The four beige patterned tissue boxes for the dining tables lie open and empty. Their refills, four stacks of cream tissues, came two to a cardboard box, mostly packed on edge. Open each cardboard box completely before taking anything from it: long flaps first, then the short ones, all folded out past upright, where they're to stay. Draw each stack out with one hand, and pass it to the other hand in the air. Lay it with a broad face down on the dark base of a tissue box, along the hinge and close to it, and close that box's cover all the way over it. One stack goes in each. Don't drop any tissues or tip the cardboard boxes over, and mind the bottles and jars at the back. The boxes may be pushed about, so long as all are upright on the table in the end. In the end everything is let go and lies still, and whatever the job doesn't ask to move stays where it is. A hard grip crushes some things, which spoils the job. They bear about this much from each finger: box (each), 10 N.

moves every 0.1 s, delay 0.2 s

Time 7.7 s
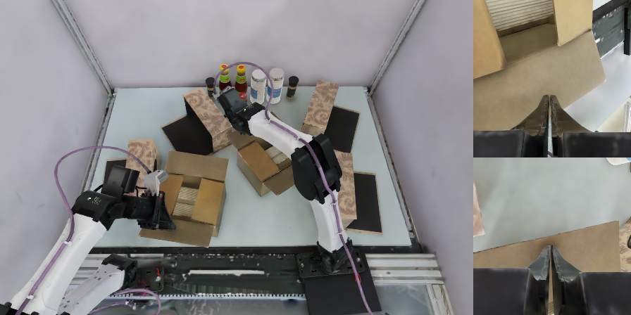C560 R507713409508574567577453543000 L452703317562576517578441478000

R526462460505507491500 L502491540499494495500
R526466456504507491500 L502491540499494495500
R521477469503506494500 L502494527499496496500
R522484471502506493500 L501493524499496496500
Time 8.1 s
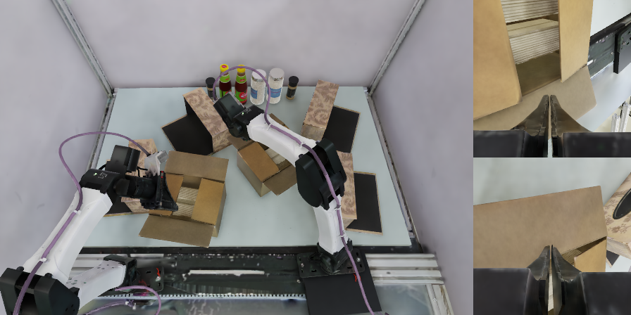C560 R512705399518572567574446539000 L452701330562575520578440484000

R522488473502506493500 L501493521499497496500
R522488471502505493500 L500493523499496496500
R516486478503504495500 L500495517499497496500
R515484482503503496500 L500497507499498496500
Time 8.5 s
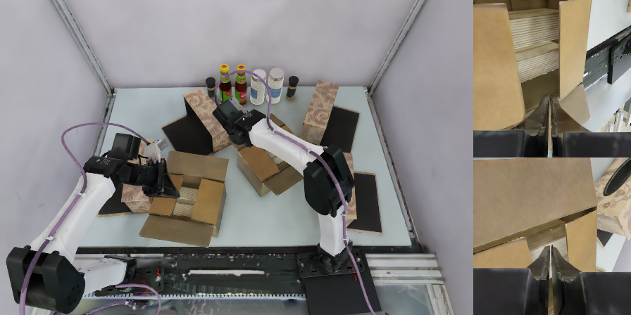C560 R516703391525571566572441537000 L453699339563575523578439487000

R515485485503504496500 L500497500499499497500
R515487485503504496500 L500497498499500497500
R514488485503503496500 L500498498498500497500
R513489486503503496500 L500498498498500497500
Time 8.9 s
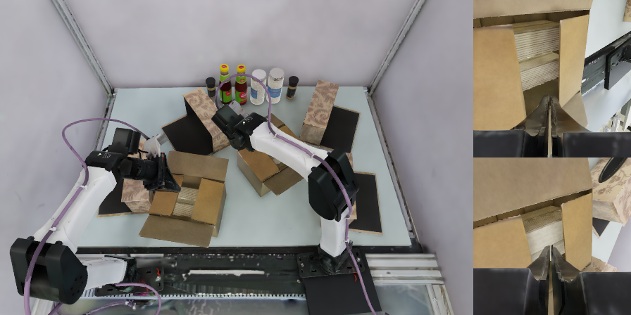C560 R517701387527570566572439535000 L453699341563574524577438488000

R514489487503502497500 L500498498
R513489488503503497500 L500499498
R513489487502502497500 L500500497
R511489491503502497500 L500501497
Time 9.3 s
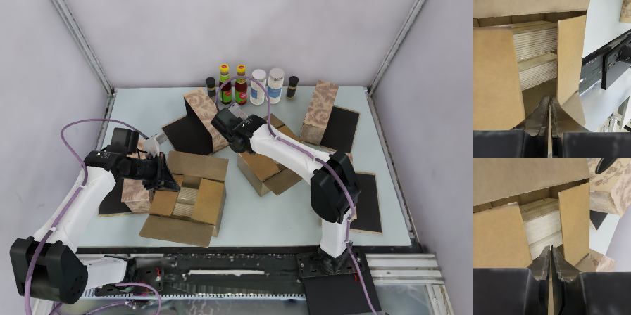C560 R519700383529570565571438534000 L453698341565572524576436488000

R510491493503502497500 L499501497
R510491495503502498500 L499502498
R509492496503502498500 L499502498
R508492497503501498500
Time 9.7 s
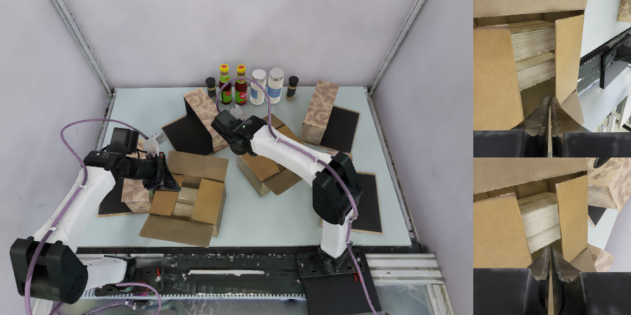C560 R519699382531570565570437534000 L453698341565572523576435489000

R508492497503501499500
R507493497
R505495498
R502498500
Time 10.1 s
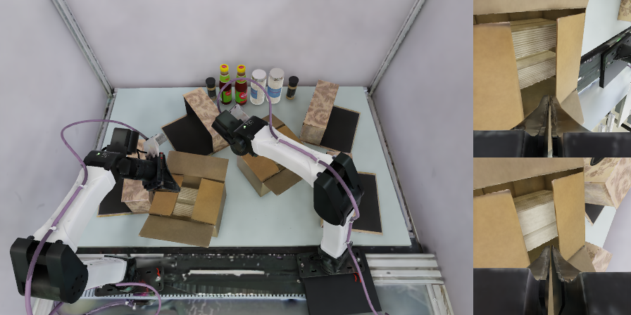C560 R521697381532568566570436532000 L453698341565573522576435489000

hold
R499503501
R499503501
R499502501
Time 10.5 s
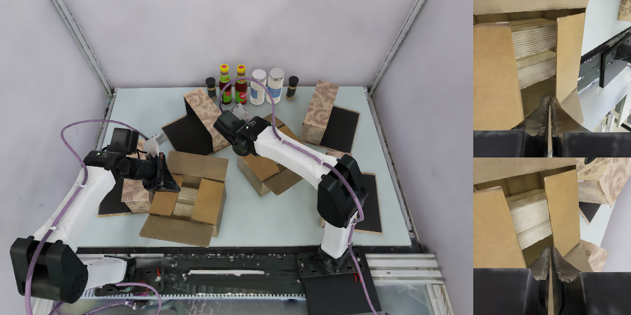C560 R522696381532567567570436531000 L453698341565573522576435489000

R499502501
R499502501
R499502501
R499502501
R499502501
R499516499 L500511498
R499529497 L500522497
R505537500 L507530496
R509535506 L514532496
R514529515502500503500 L522527499504500501500
R518525522503499503500 L527525501504499501500
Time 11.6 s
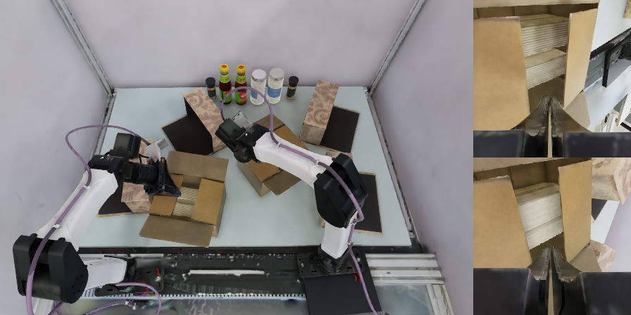C560 R524707379534568565568434533000 L453706339565573520576435491000

R519516523503499504500 L525520503504498500500
R514509521503498504500 L521514505504496500500
R508498519502497505500 L520507505504496500500
R507492517502497505500 L521502504503496500500
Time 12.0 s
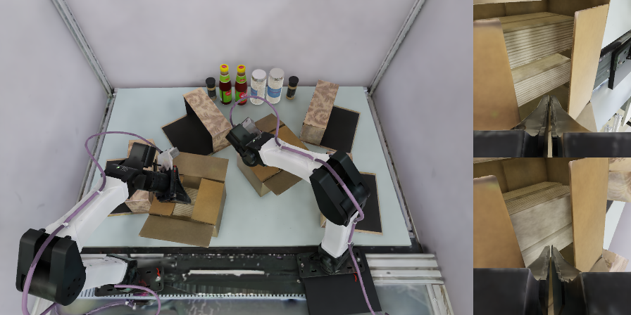C560 R532716383537567564568433531000 L461712337565573519576436488000

R511478516501497505500 L524490501502497500500
R514466516501497504500 L525479500501497500500
R518458517501497504500 L528471500502497500500
R520454520501497503500 L532463502503496500500
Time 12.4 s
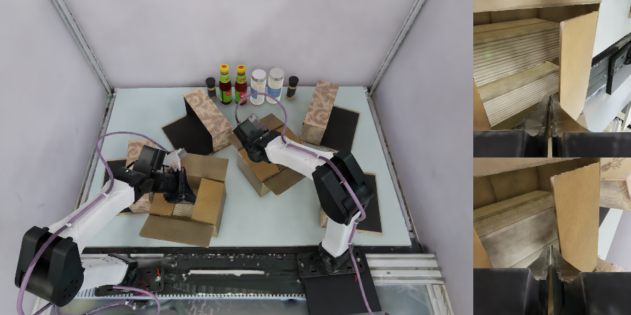C560 R535714387535567565568434531000 L466712336565574520576436488000

R525458522499497505500 L535468500503496503500
R529465522497496505500 L537475497502495506500
R532478523493494511500 L538487496502494513500
R532486523490492517500 L539499497503492519500
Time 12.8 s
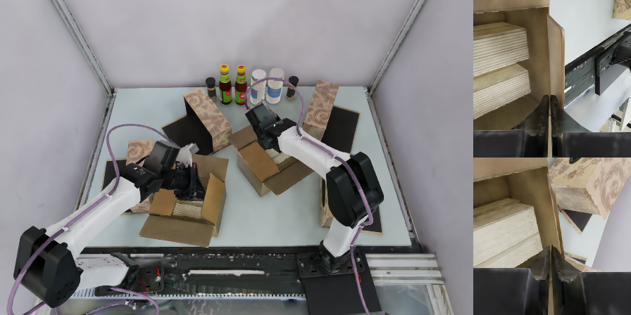C560 R543704394534567565571436529000 L477701335565573522576437484000

R529498523488490522500 L535513499504491524500
R524506523487488524500 L531521501506489526500
R499506510486486526500 L505521507507488527500
R477506498484485527500 L484517511509489528500
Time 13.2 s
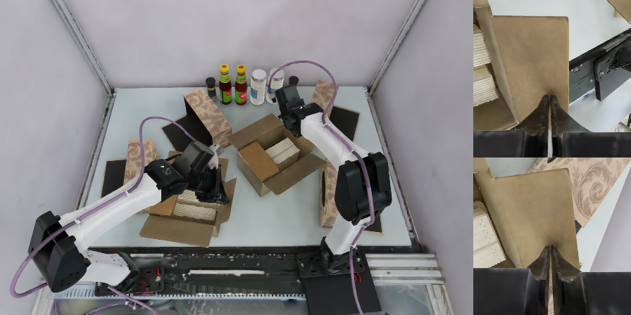C560 R557702400524577559580450534000 L492702331551583523586452482000

R460504487484485528500 L466511513510489528500
R455501481484486528500 L461507514511491529500
R457502479483488528500 L461508511510493530500
R459504478483490529500 L461509510509494531500
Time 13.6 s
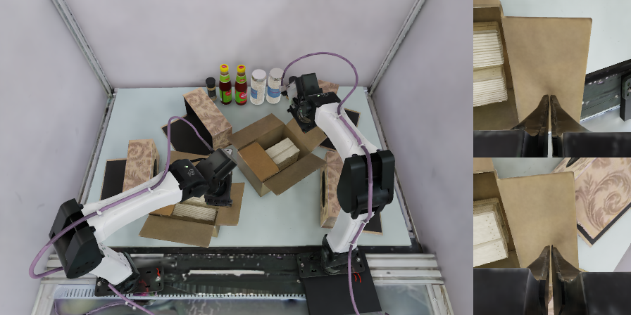C560 R553703399501587549584473547000 L488707334528591531596475486000

R460506478482492529500 L460509509509495531500
R462507477482493530500 L459507509510496531500
R462506479483493530500 L459506509511497531500
R462505480483493531500 L459504509511497532500
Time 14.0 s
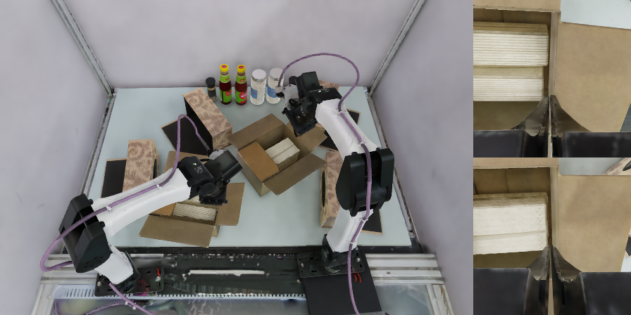C560 R544706393479592534584499555000 L478710335502593535599501490000

R462506481483493531500 L460504510511497532500
R462507480483493531500 L460502510511497532500
R463509480483493532500 L460502510512497532500
R464510479483493532500 L460500510512497532500
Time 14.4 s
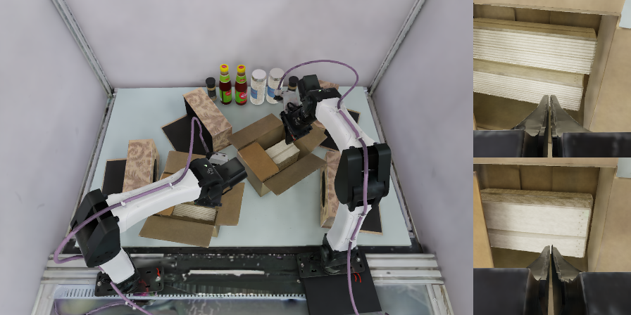C560 R536710388457588519578525557000 L469714337478589540596528492000

R466513478482494532500 L461500510513497532500
R466514479482494532500 L460500510513497532500
R465505481487495526500 L460495509511499525500
R465495482493496520500 L459491508509500518500
